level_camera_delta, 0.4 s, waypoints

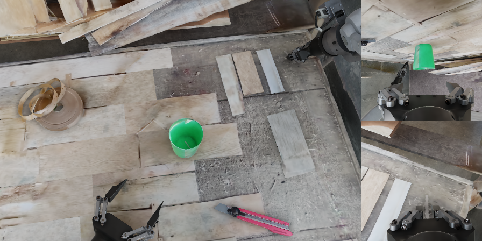R 318 850 593, -23 89 40, 86 0 51, 17. L -76 726 171, 51 26 82, -85 0 52, 89. Camera 857, 0 91 42, 100 0 0

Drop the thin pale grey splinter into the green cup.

R501503498499500499483 L500500499500499500501
